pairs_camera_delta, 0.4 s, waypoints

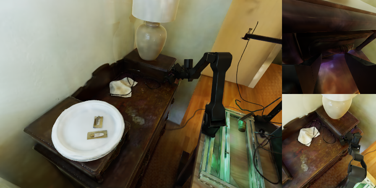R 235 -152 1077, -48 -12 87, 74 -58 33, 49. Camera 610, 6 -75 -65

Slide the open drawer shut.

position x=-7 y=-2 z=+1 rotation rx=+0.1 ry=-0.3 rz=-0.2 grip=+1
